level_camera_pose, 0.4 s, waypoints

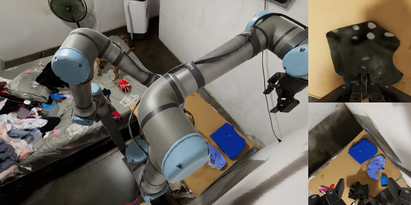R 470 508 344, 0 100 1, -11 1 -99, 87. L 105 898 398, 0 100 0, 84 0 -55, 9. Camera 939, 0 83 56, 100 -1 0
R618627336500600501489501401087 L526724349500600500584500445009

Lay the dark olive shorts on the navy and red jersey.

R618627336500600501489501401088 L526722349500600500584501445000
